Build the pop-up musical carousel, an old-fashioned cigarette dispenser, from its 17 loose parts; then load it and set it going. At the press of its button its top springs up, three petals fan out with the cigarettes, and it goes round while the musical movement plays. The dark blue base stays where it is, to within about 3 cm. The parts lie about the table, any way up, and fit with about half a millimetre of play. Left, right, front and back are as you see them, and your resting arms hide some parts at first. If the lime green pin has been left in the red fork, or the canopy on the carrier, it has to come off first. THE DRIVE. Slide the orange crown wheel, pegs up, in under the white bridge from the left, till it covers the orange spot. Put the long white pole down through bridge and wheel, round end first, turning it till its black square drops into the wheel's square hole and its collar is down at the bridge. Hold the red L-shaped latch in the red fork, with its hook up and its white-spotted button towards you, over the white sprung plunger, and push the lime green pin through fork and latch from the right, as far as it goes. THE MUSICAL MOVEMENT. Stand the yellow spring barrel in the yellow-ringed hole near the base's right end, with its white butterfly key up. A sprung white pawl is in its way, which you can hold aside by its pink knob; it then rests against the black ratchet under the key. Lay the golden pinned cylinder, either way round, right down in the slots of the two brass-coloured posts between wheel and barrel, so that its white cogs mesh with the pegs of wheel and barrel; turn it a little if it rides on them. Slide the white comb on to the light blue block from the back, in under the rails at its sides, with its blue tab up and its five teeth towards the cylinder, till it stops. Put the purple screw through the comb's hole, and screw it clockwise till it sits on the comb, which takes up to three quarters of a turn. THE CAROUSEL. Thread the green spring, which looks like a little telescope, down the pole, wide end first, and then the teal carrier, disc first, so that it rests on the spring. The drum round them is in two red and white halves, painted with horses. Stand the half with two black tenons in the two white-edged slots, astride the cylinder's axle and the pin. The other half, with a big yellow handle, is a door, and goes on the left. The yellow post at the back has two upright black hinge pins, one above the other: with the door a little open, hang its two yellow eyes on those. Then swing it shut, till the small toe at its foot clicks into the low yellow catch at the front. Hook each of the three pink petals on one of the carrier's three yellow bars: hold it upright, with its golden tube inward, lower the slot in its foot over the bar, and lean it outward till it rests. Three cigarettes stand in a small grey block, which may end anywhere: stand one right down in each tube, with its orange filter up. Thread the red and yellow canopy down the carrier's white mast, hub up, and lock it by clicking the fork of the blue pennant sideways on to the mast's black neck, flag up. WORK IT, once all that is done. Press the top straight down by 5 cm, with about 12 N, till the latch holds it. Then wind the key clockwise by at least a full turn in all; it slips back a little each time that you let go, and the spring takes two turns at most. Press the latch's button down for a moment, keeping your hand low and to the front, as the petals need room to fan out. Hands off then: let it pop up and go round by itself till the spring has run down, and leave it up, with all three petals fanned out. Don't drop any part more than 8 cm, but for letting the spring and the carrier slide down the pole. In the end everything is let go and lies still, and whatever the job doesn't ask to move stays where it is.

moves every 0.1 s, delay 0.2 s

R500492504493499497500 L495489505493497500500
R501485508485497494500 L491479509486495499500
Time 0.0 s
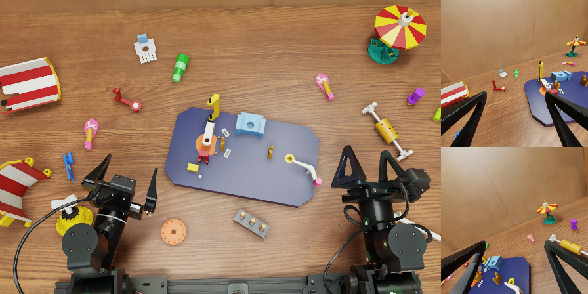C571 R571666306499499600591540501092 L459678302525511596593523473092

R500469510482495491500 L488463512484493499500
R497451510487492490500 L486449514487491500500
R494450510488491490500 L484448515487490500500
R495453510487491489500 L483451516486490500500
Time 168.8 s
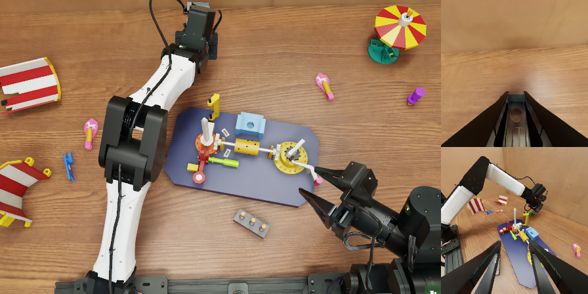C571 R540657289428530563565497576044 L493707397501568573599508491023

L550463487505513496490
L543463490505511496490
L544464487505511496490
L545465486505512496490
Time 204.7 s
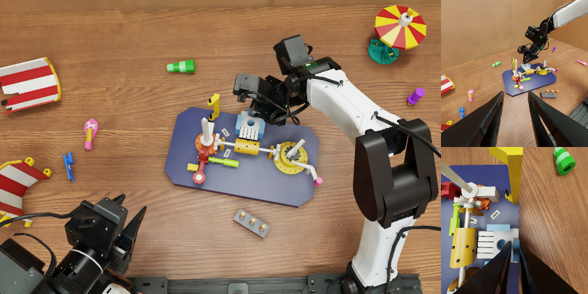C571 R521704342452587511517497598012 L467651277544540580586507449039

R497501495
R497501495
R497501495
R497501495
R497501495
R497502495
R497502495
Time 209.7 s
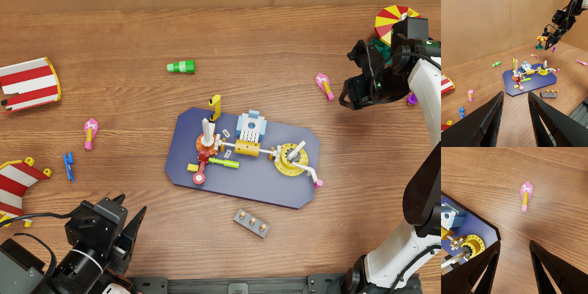C571 R579691345480596520595514528048 L467651277544540580586507449039

R572500517498532487505
R573501516498532487500
R574501514498532487500
R575501513497532487500
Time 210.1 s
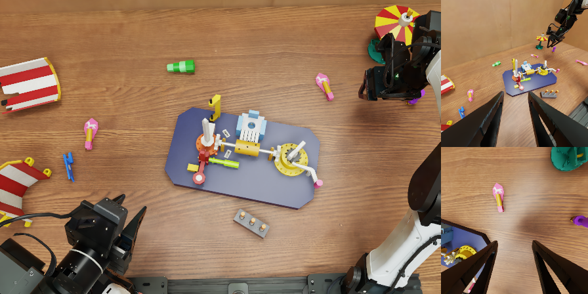C571 R592691349489597519599511501055 L467651277544540580586507449039

R575501512497532487500
R575501512498532486500
R561501509499525487500
R558502506499523487500
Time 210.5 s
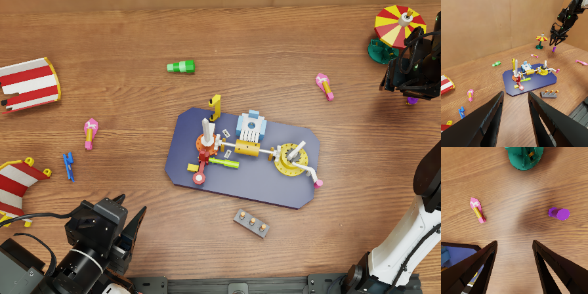C571 R605692352496598517596508475055 L467651277544540580586507449039

R557501506498522488500
R559502506498521488500
R553507505499517488500
R545511503499512488500
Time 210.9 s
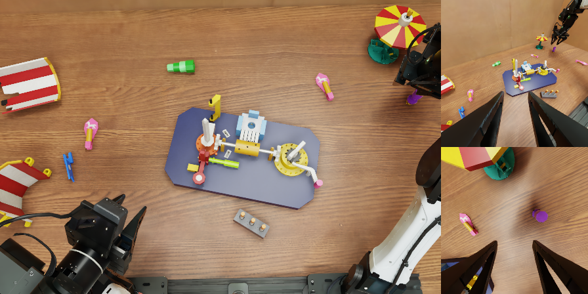C571 R613693354501599515591506459055 L467651277544540580586507449039

R539511503500509489500
R537512502499508489500
R536514499498508490500
R536517498497507490500
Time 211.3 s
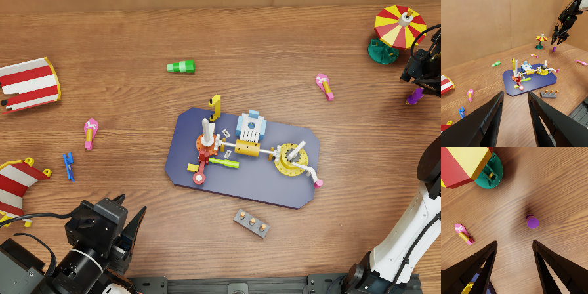C571 R615694356503599517589505455055 L467651277544540580586507449039

R536519497497507490500
R535520495496507491500
R534517494496507491500
R534514494496507491500
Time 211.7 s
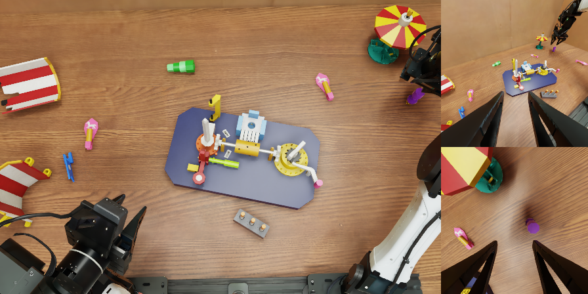C571 R616696357504598518589505454055 L467651277544540580586507449039

R534511494496507491500
R534511494496507491500
R534510494497507490500
R534509494497507490500
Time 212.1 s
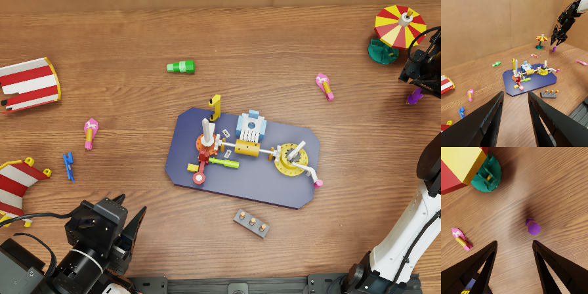C571 R616697357504599517589505454055 L467651277544540580586507449039

R530506495497506491500
R521505495497504493500
R513500499499501494500
R507495502501500496500
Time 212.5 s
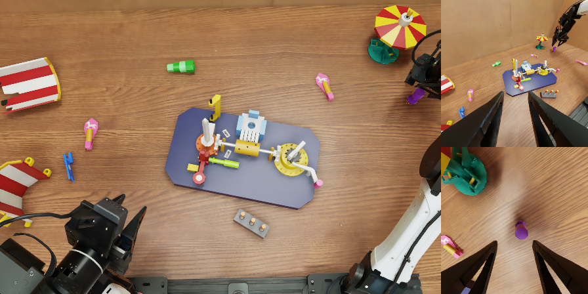C571 R623701355509599513586499449055 L467651277544540580586507449039

R504494503
R502494503
R501494503
R500495503
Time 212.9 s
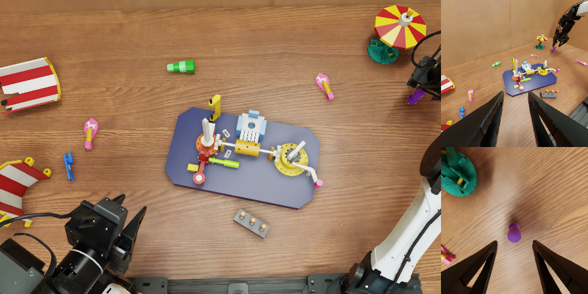C571 R624701355512599512586496449055 L467651277544540580586507449039

R500496502
R500496502
R500496502
R500497501
R499498500
hold
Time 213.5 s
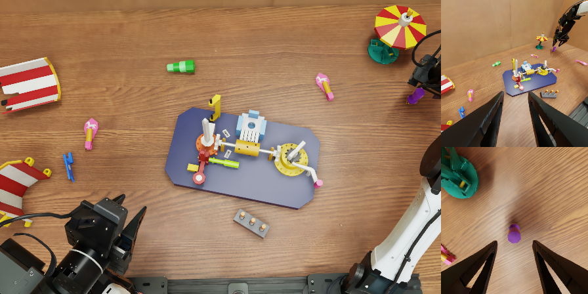C571 R625700356513598513586496449055 L467651277544540580586507449039

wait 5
R499505501498496502500
R500510502497493503500
R500512503497493504500
R500520503497494504500
R498525501495495504500
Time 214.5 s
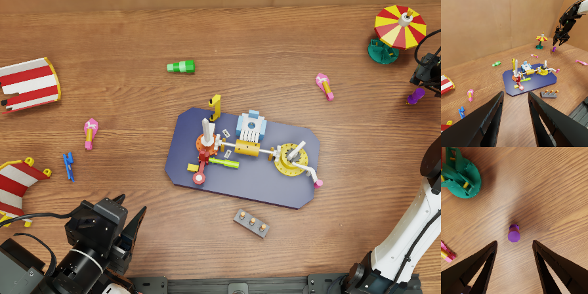C571 R626698356512598515588496452055 L467651277544540580586507449039

R497525501496495504500
R497522501496496503500
R498521501497498503500
R499523502497499502500
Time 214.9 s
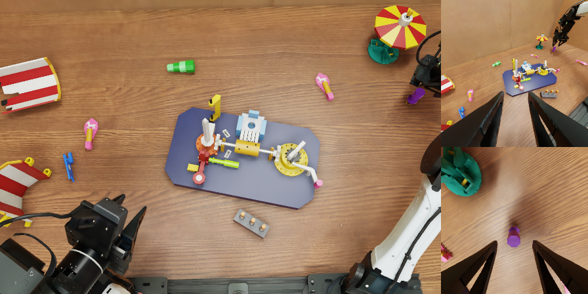C571 R626702356510599513590497457055 L467651277544540580586507449039

R499522501497499502500
R498521500497499502500
R497519499497500503500
R497519497496500503500
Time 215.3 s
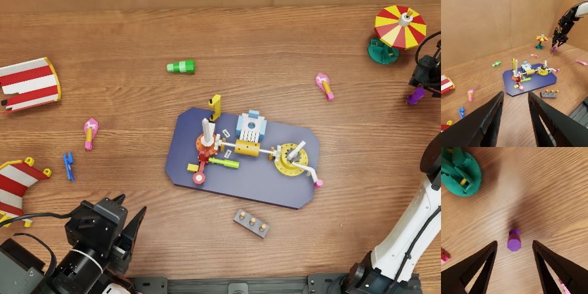C571 R626703358510598514590497457055 L467651277544540580586507449039

R497519496496500503500
R497519497496500503500
R497516497496500502500
R497511498497500502500
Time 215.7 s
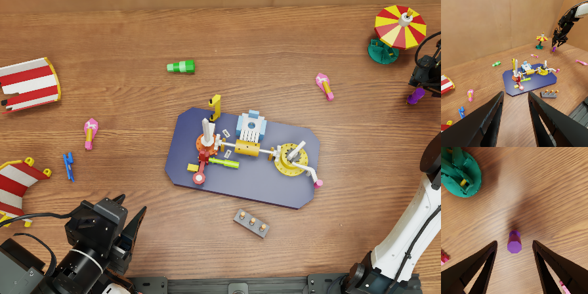C571 R626705357509599513591497458055 L467651277544540580586507449039

R498504499
hold
R500498501
R500498501
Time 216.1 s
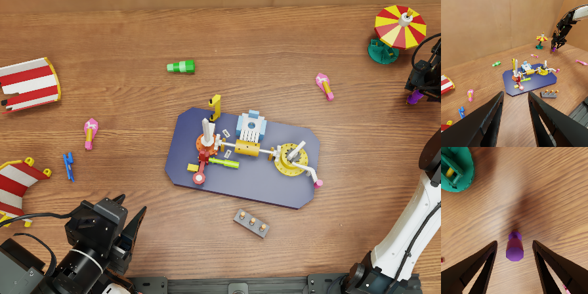C571 R625708357507599511591498458055 L467651277544540580586507449039

R500498501
R501498501
R500498501
R500498502
R500498501
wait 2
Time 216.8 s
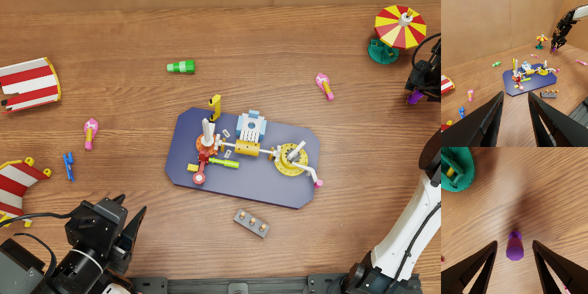C571 R625708357507599511591498458055 L467651277544540580586507449039

hold
R500500500500500500460
R500500500500500500460
R500500500500500500464
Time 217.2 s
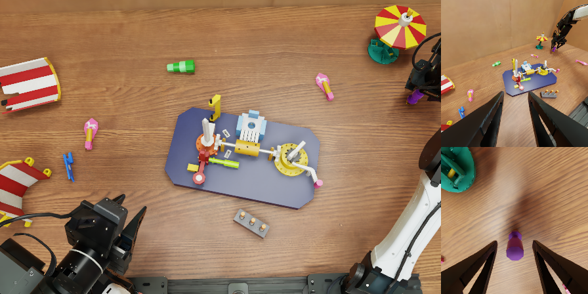C571 R625708357507599511591498458036 L467651277544540580586507449039

R500500500500500500478
R500500500500500500479
R500500500500500500479
hold
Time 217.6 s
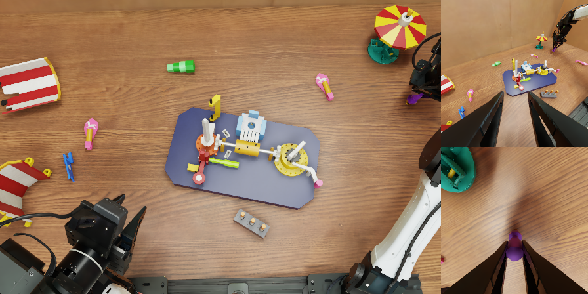C571 R625708357507599511591498458021 L467651277544540580586507449039

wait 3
R500491500
R500482499
R498472502501499499490
R496466503502497499490
R486471501503490499490
R477477500503483499490
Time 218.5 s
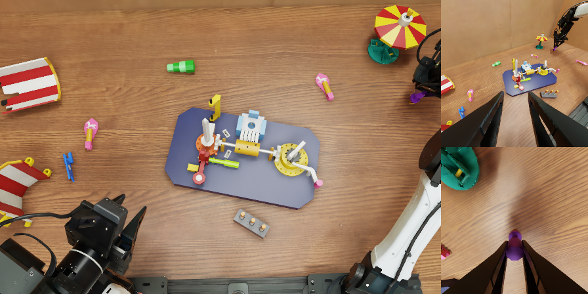C571 R625701356506599509591498458021 L467651277544540580586507449039

R466479496503476499490
R460477495504473499490
R460476493504472499490
R462478492503472499490
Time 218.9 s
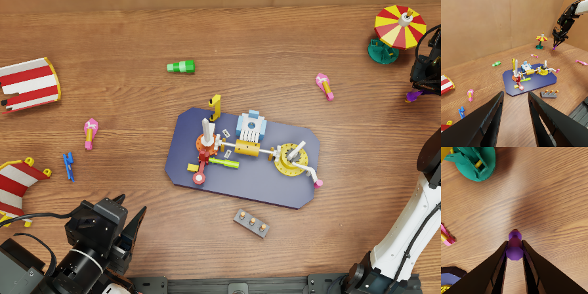C571 R617699355504599510597499474021 L467651277544540580586507449039

R462482491503471499490
R462484491503471500490
R461484490503471500490
R461483491503471500490
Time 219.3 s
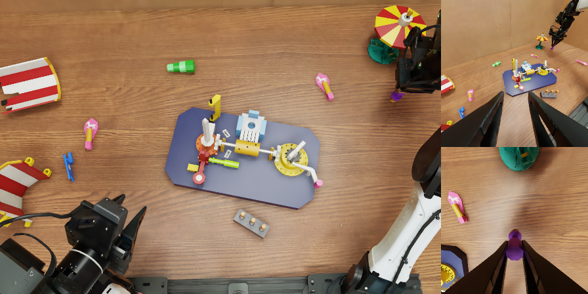C571 R606695353501599511600499501021 L467651277544540580586507449039

R461484490503471500490
R461484489503472500490
R461486488503472500490
R461485488503472500490
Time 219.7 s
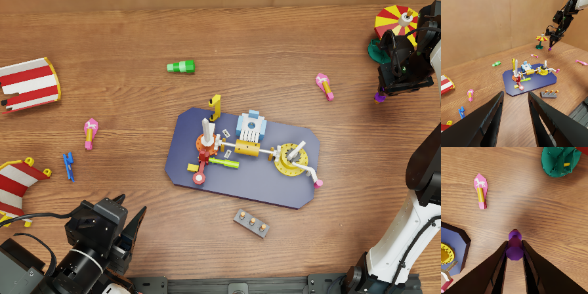C571 R595693351497599511596500529021 L467651277544540580586507449039

R461486488503472501490
R461486487503472501490
R462487485502472501490
R462487485502471501490
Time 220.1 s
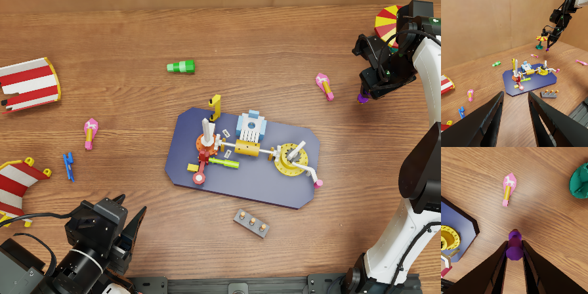C571 R584691349493599512585500553021 L467651277544540580586507449039

R462487485502471501490
R462488484502472501490
R462488484502472501490
R462488484502472501490
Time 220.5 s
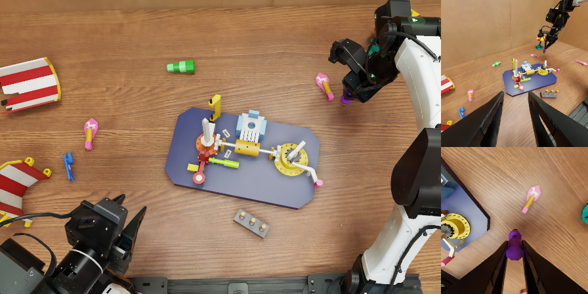C571 R574689347490599510567500574021 L467651277544540580586507449039

R462488484502472501490
R463487485502472501490
R463485486503472501490
R463484488504472502490
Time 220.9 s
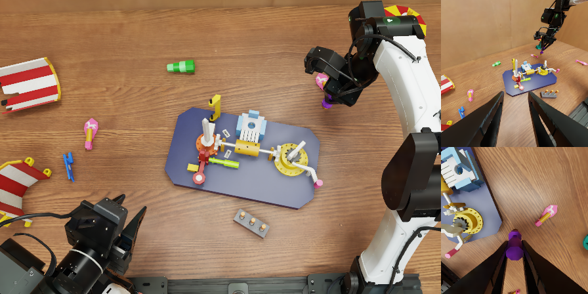C571 R562689343487599505544501590021 L467651277544540580586507449039

R463482491505472502490
R463481492505472503490
R463482493505472503490
R463486492504472502490
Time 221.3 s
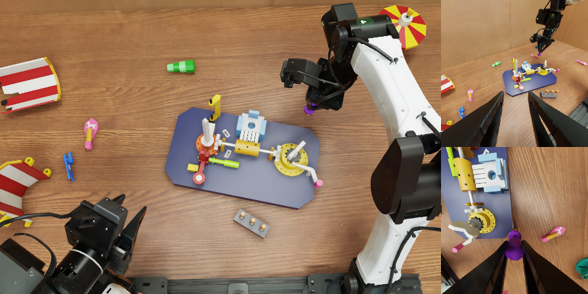C571 R551687340486599501518501598021 L467651277544540580586507449039

R463489492503472502490
R463493492502472502490
R464498492501473502490
R465499491500473501490
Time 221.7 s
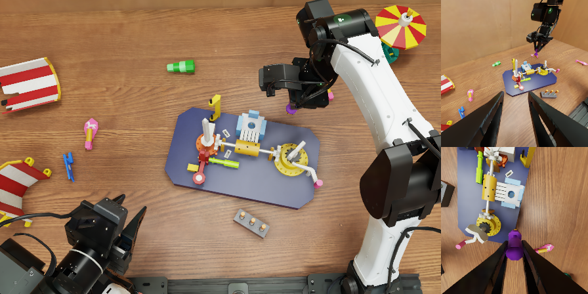C571 R540682338484599501490498599021 L467651277544540580586507449039

R464499491500473501490
R464499492501472502490
R467500493501474502490
R470501493500476501490
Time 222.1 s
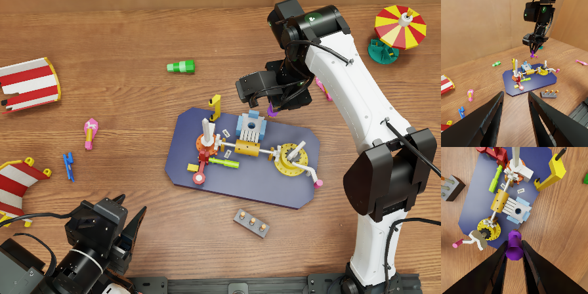C571 R530681336484599497464497593021 L467651277544540580586507449039

R478507497500482501490
R484514501501487501490
R492517502500493501490
R496517501500496501490
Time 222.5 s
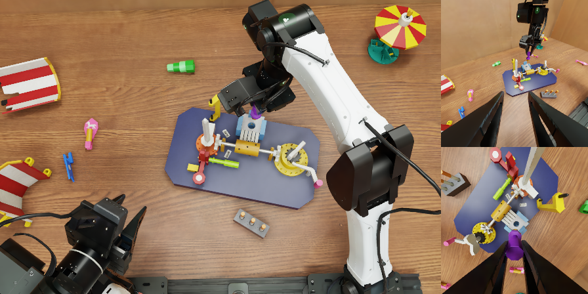C571 R523683336485599494447497585021 L467651277544540580586507449039

R499518497498497500490
R501518495496498499490
R501516496497498499490
R501518497497499499490
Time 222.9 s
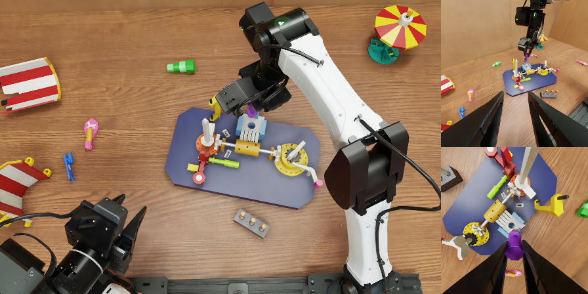C571 R522685338483599496445494583021 L467651277544540580586507449039

R502520496496499499490
R503519496496499499490
R503515495496499499490
R502513494496499499490
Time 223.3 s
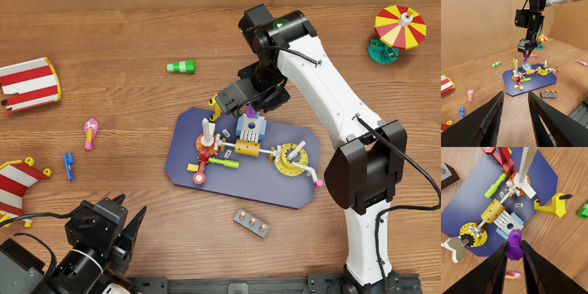C571 R521688338483599496444494583021 L467651277544540580586507449039

R502511494497499499490
R502511494497499499490
R502511494496499499490
R502509494497499499490
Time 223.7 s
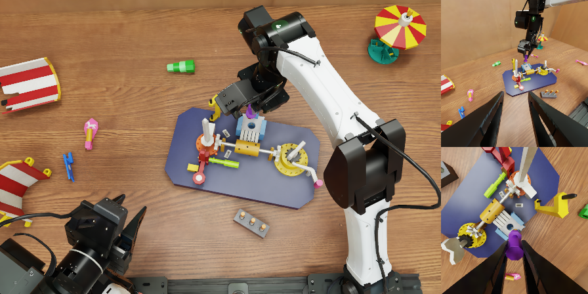C571 R521689338483599496444494583021 L467651277544540580586507449039

R501508495
R500505497
R500502499
hold
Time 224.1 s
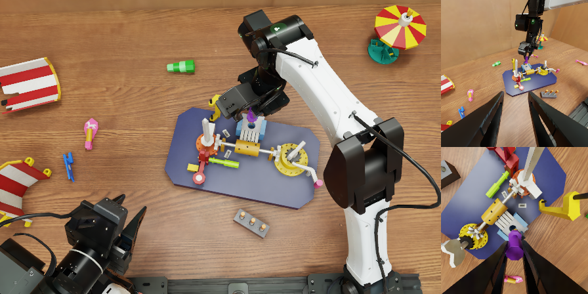C571 R522691337485599494444497583021 L467651277544540580586507449039

hold
hold
hold
R499502498501500499490
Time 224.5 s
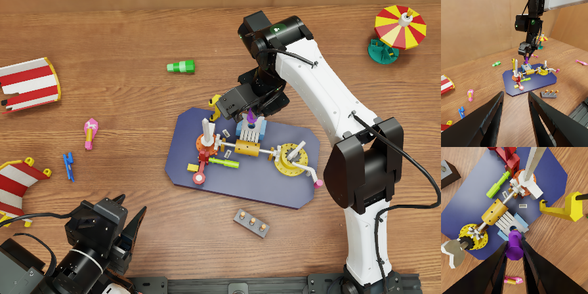C571 R522691337484599493444497582021 L467651277544540580586507449039

R499504496501500497490
R501504495502501496490
R500502498503501497490
R500501498503501497490
R500495500503501498490
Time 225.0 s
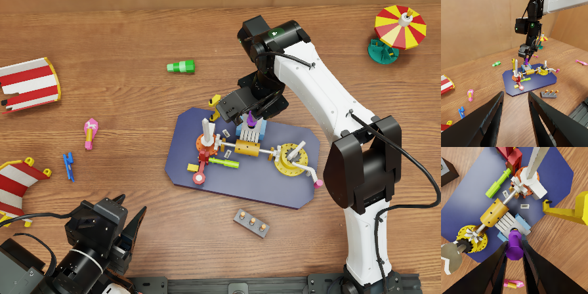C571 R522695336486599492443499582021 L467651277544540580586507449039

R500492500503501498490
R500491500503501499490
R499491500503501499490
R500491500503501499490
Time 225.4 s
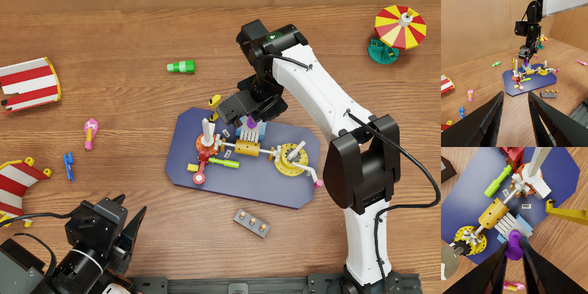C571 R522696336486599492443499582021 L467651277544540580586507449039

R500491500503501499490
R500491500503501499490
R500491500503501499490
R500491500
R500493500
R500496500
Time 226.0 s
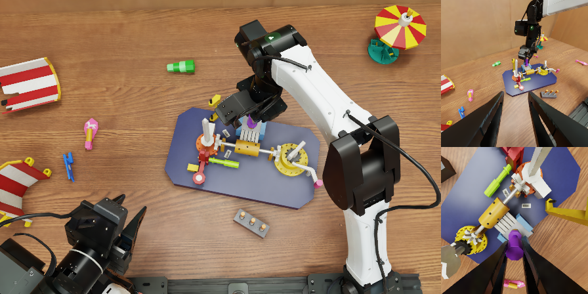C571 R522695336488599494444498583021 L467651277544540580586507449039

hold
hold
hold
R500502500
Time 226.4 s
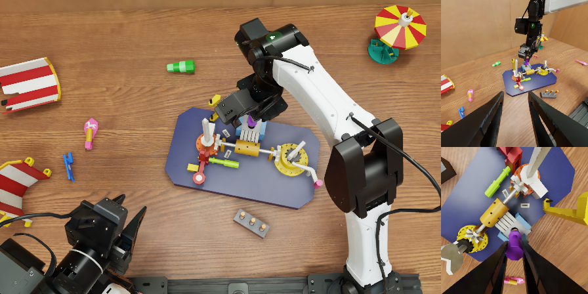C571 R522694336488599495444497583021 L467651277544540580586507449039

R500502500
R500503500
R499504500
R500505500
R500506500
R500506500
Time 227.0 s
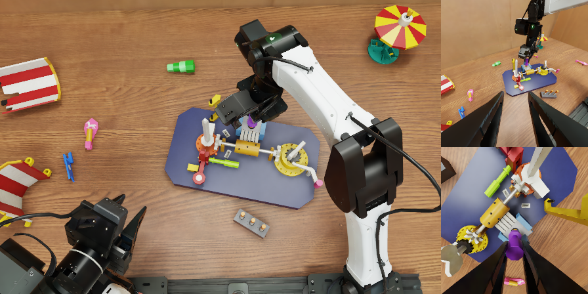C571 R522695336488599495444497583021 L467651277544540580586507449039

R500506500
R500505500
R500505500
R500504500
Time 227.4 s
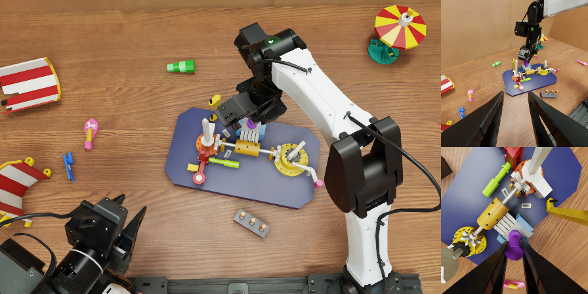C571 R522697336488599495444497583021 L467651277544540580586507449039

R500502499
R500502499
R500502500
R500502500
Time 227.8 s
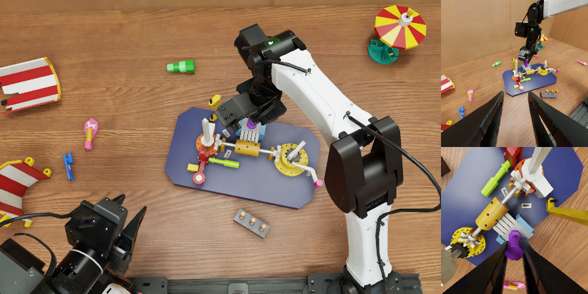C571 R522698336488599495444497583021 L467651277544540580586507449039

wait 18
R500502500499508501490
R500502501499516501490
R500503501499523501490
R500503500499527501490
R500503500499529501490
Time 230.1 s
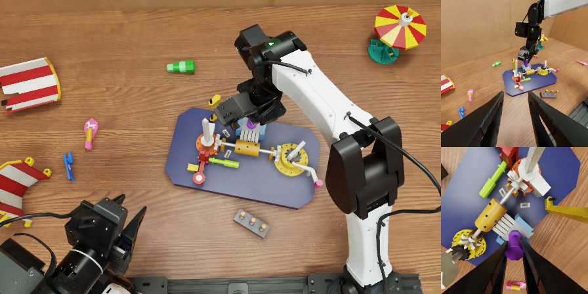C571 R522698336487599497452496588021 L467651277544540580586507449039

R500503501498530501490
R499503501498530500490
R500503501499530500490
R500503501499530500490
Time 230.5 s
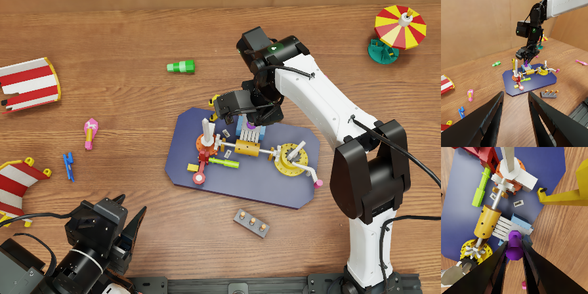C571 R522698336486599500477497597021 L467651277544540580586507449039

R500503501499530500490
R500503501499530500490
R500503500500529500490
R500503500500529499490
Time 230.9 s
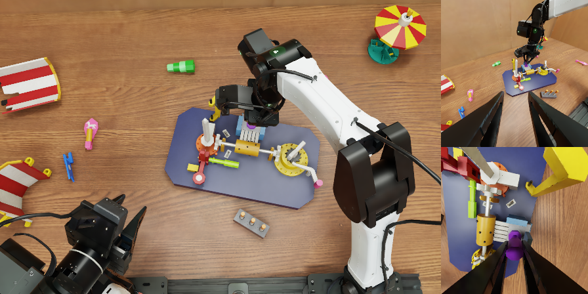C571 R522698336486599503506497600022 L467651277544540580586507449039

R499503501500529499490
R500503501499530499490
R500503501499530499490
R500503501500530499490
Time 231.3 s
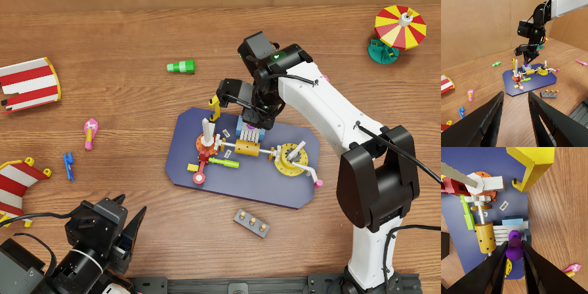C571 R522698336487599507533498594022 L467651277544540580586507449039

R500503501500530499490
R500503500500530499490
R500503501500530499490
R500503501500530499490
